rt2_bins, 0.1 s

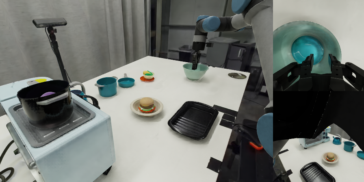R 509 -536 98, -1 20 -98, 0 98 20, 34. Camera 286 491 442, 49 -74 -46, -84 -55 -3

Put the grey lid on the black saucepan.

0 119 119 136 126 128 121 153
